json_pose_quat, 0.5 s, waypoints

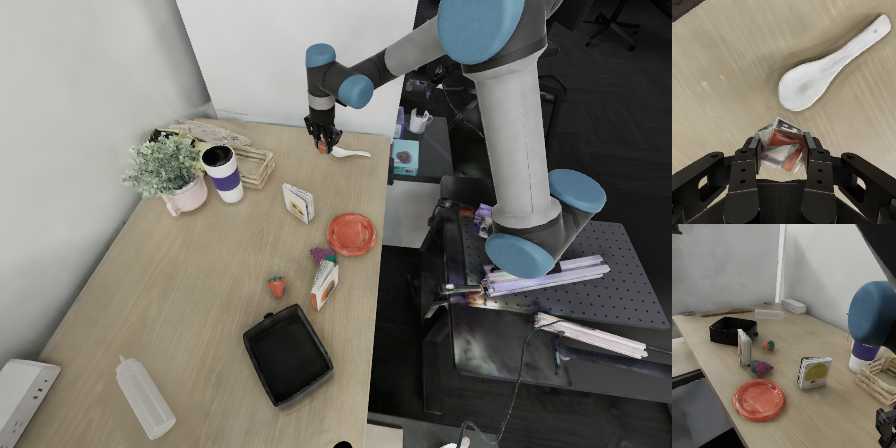R 564 -302 65, 0 0 -100, -85 53 0, 34. Camera 427 506 766, 7 -58 -81, -99 -12 0
{"arm": {"position": [0.564, -0.302, 0.065], "rotation": [0.001, -0.486, 0.874, 0.002], "gripper": 0.034}}

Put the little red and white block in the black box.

{"arm": {"position": [0.560, -0.089, 0.163], "rotation": [-0.001, -0.514, 0.858, 0.003], "gripper": 0.000}}
